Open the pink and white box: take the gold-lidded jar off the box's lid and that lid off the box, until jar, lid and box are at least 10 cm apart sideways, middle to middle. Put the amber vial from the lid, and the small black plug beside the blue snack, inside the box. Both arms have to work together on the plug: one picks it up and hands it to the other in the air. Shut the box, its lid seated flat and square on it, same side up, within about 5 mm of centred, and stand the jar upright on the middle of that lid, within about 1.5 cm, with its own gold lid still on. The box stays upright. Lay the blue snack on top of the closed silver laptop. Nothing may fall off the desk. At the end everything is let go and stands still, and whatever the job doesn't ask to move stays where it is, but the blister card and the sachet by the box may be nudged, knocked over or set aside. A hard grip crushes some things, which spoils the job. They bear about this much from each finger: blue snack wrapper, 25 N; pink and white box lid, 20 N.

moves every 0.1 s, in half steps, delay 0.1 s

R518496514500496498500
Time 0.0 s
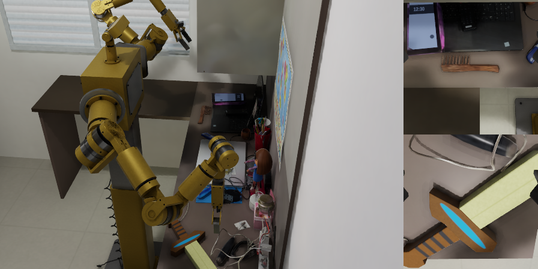C535 R512798521503600502488503401091e470747491 L482727782558581496491502400091e363671778

R533492523500492496500
R561482546499486492500
R583476562499480488500e540462540
R592474575501478486500e543456546
R596476570499478488500
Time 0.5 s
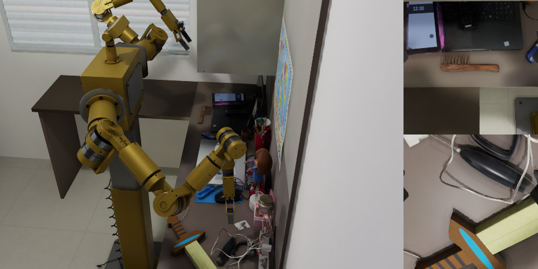C535 R527795532510599503500503400091e477742498 L482727782558581496491502400091e363671778

R598486576499478488490
R599492582501480488490
R593500577501480490483
R588506573499482490490
R566506557499486494490
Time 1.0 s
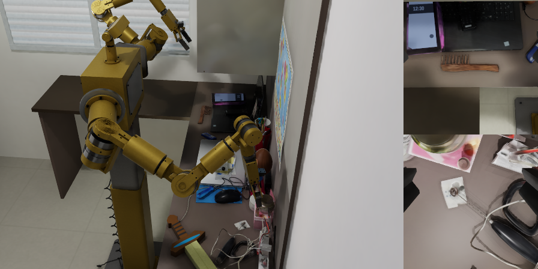C535 R554792551522597506519502402075e486735514 L482727782558581496491502400091e363671778

R543504544500490496495
R520504520
R501504506
R496504496
R497504494
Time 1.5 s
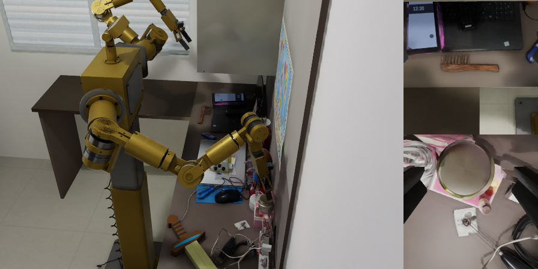C535 R563793559525597507524501403068e488733522 L482727782558581496491502400091e363671778

R498504496
R496504496
R498502496
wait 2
R502516502
R505530506
R503546508
R505554510
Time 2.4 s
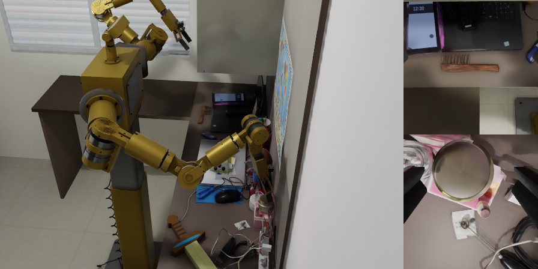C535 R564796559525597507524501403068e488734522 L482727782558581496491502400091e363671778

R505550508
R503540506
R500520502
R498508500
hold
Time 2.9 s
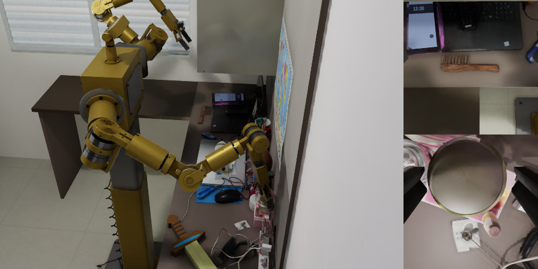C535 R565805560524597507524501403068e487738523 L482727782558581496491502400091e363671778

hold
R500500500500498502478
R500500498500498502478
R500500500500500500484
R500500500500500500484
